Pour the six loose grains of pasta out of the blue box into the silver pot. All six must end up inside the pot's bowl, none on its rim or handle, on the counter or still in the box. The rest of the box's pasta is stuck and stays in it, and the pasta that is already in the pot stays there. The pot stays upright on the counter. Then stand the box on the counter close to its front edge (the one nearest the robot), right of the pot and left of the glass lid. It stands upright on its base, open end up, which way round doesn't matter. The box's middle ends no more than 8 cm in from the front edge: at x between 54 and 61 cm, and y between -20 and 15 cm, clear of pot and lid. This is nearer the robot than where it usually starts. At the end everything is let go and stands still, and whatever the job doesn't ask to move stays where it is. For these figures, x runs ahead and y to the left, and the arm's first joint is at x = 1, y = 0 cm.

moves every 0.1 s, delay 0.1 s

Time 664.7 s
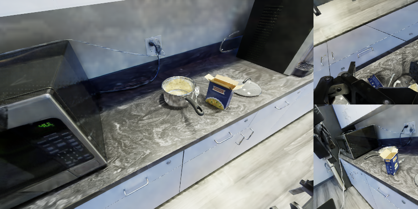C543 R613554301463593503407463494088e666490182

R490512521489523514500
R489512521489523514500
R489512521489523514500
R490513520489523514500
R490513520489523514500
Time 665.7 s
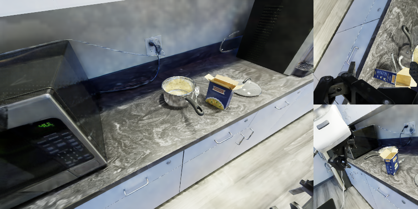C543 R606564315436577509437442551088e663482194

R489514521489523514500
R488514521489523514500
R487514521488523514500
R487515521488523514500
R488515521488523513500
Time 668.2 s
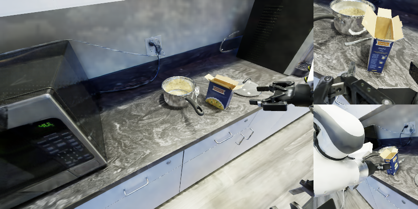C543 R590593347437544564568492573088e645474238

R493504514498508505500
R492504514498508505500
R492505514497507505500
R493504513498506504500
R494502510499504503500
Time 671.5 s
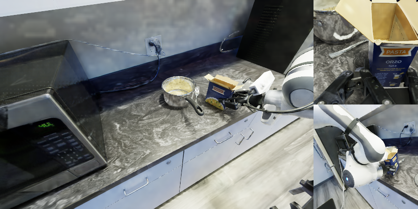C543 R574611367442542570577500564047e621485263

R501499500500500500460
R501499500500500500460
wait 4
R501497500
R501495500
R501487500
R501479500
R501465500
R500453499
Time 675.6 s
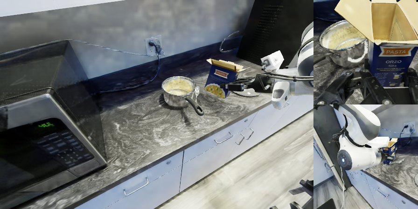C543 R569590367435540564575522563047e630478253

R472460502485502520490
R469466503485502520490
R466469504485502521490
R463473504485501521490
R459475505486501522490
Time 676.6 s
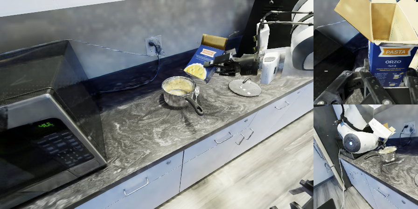C543 R545568367419525554551576541047e629478251

R448494512485502523490
R449496513485502523490
R450497514486503522490
R462498514490503516490
R466499513491503515490
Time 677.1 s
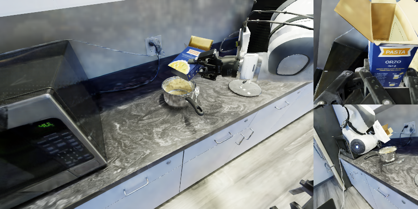C543 R529566368415514551529593524047e623481255

R470498513492502514490
R472498512493502514490
R474499511494502512490
R481500510496502509490
R483500510497502508490
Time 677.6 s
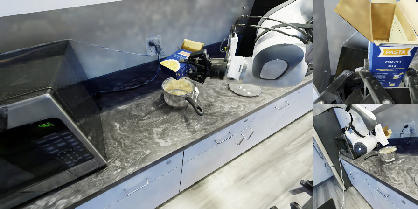C543 R520565369414508550517598514047e619484259

R484499510497503508490
R484498510497503508490
R483499509497502508490
R483499508497502508490
R484500508497502508490
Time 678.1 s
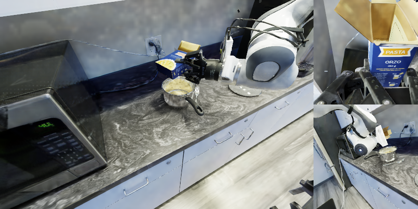C543 R516565370414505550511599509047e617485260

R487500508486503514490
R490500508475503520490
R493500508460503529490
R495499509449503535490
R497499510443503538490
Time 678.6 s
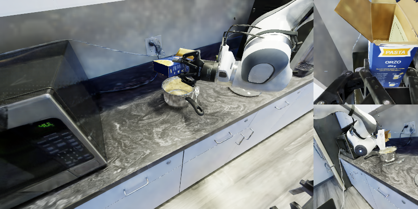C543 R514565369414503550492598480047e616486262

R497499510441503539490
R497499510448503535490
R496500509455503530490e539511538
R497500509471502520490
R498500511482502513490e530510531
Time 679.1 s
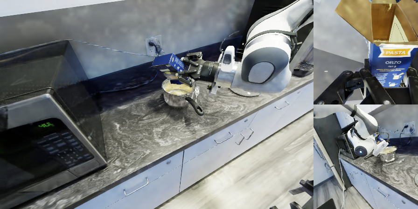C543 R513565369414502551459556428047e620487265

R499497512489502509490e521509524
R498497511494501506490
R495498508496501504490
R493499505497500503490
R493499504497500502490
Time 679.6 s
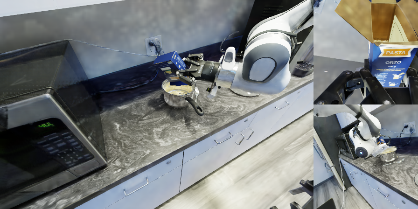C543 R515565371415501552454545423047e627488271

R494499505
R496499506
R498500505
R499501503
hold
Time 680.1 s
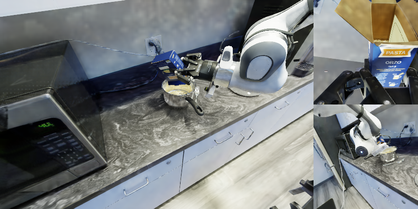C543 R513565372415501552453543423047e627489272

hold
hold
hold
hold
hold
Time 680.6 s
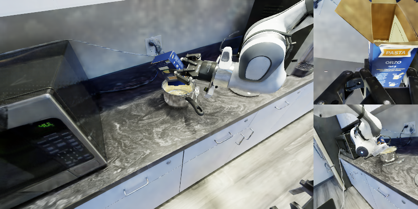C543 R513565372415501552453543423047e627489273

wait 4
R501499499514500492490
R501499499529500483490
R501499499548500471490
R501498499562500463490
R500497498569500459490
R500495498573499457490
R500494498574499457490
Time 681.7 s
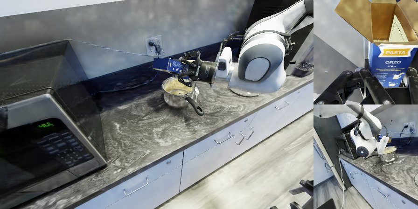C543 R513567372415502552477588459047e625489272

R500493499575499457490
R508494496559497467490
R517495494543495477490
R529497489533491483490
R540499485530489485490
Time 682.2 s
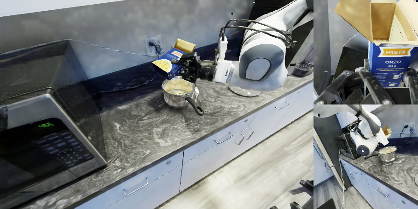C543 R514566372413503549517595525047e623488269

R548501481529488485490
R551502478528487486490
R552503475528487486490
R551505474527486487490
R549507473527486487490
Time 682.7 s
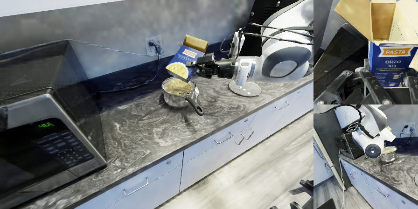C543 R530569370407508537527581552047e628485267

R548509472527485488490
R546511473527485488490
R545512473527485488490
R544514474527485489490
R542516474527485489490
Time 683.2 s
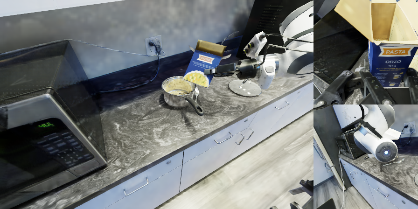C543 R548575365404518523529560575047e634483265

R540518474526484490490
R538520475526484490490
R535522476526483490490
R533524477526483490490
R529528478526483491490
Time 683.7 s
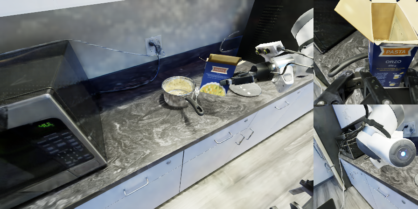C543 R563585360406530513524534591047e637483265

R526531479525482491490
R523537481524483491490
R519541484522484492490
R513533487517488495490
R508532489513491498490
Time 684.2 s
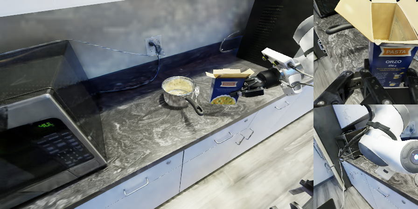C543 R573596356409542506511510599047e639484267

R505529491509493500490
R505527492508494501490
R504524493507495501490
R503520495506496502490
R502516497506496502490
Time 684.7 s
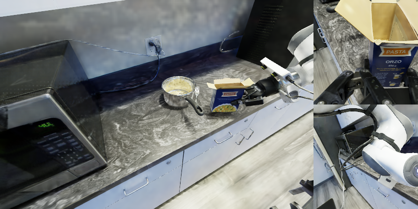C543 R576606354410544504507506600047e638487272

R500513498506496502490
R499512499507497503490
R499512499507497503490
R499512499507497503490
R498511500507497503490
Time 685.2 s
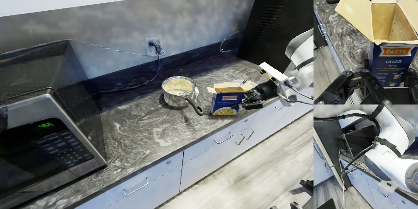C543 R577610353411545503506506600047e638488274

R498507501507497503490
R497505501506498503490
R497505501506498503490
R497505500506498503490
R497505500506498503490
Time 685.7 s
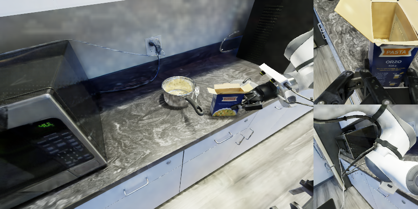C543 R577611353411545503506505600047e638489275

R497504500506498503490
R497503500505498503490
R498503499504498502490
R499503499502498501490
R500503499
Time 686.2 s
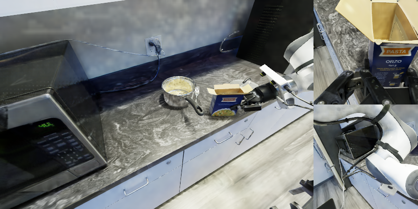C543 R576611353409542504505501600047e638490276

R500503500
R500503499
R500503499
R500503499
R500503499
R500503499
R500503499500500499540
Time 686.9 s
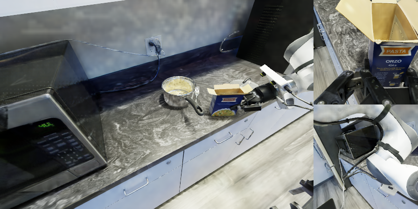C543 R576611353409541504504500600046e638490276

R500503499500500499540
R500503499500500499540
R500502500500500499535
R500498501501500499527
R500495501501500499518
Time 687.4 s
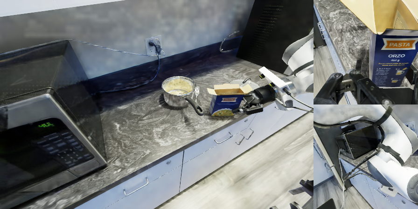C543 R576613353409542503504501600074e638491278

R500494500501500499510
R500495499
R500496498
R501496497
R501497497
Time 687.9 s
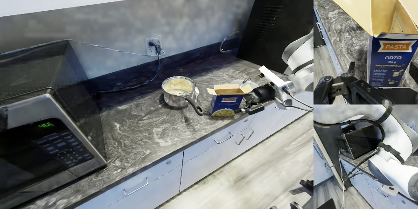C543 R576613354409542504504500600088e638491278

R501498497
R501499496
R501500495
R510496495
R519491496
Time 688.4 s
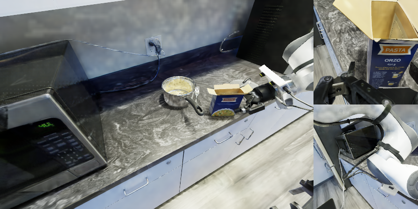C543 R576612354409542504504499600088e638490276

R530483497
R538476497
R539467496
R538462495498499503500
R531457494498499503500
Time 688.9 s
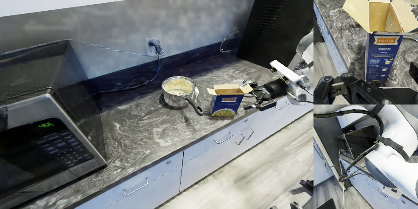C543 R586607354410544505505498600088e641487272

R526455493498499502500
R516466493498499502500
R508478492498498502500
R503490492497498502500
R501497493497498502500
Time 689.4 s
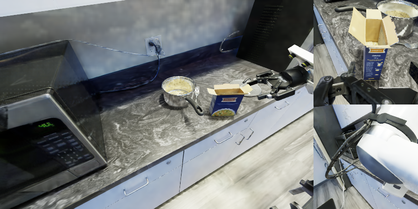C543 R594594354410544506506497600088e644482264

R502500494497498502500
R502499496497498502500
R502499498498498502500
R503499500
R502500502
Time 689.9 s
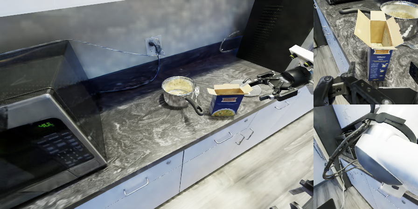C543 R594594352410542504504500600088e644482264

R501501503
R499502504
R499502504
R499502504
R499502503
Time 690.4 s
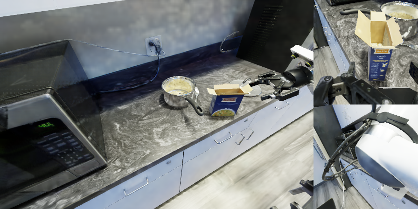C543 R594594352409542504504500600088e645482264

R499501502
hold
hold
hold
hold
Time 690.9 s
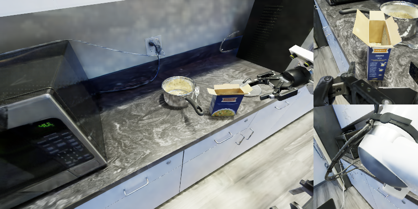C543 R594594353409542503504500600088e645482265

hold
hold
hold
hold
hold
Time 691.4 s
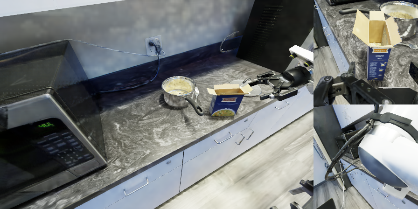C543 R594594353409542503504500600088e645482265

hold
hold
hold
hold
hold
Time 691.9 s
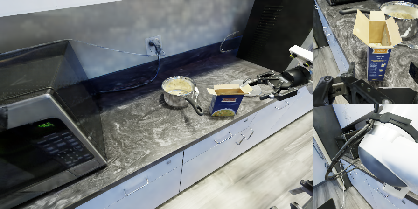C543 R594594353409542503504500600088e645482265

done
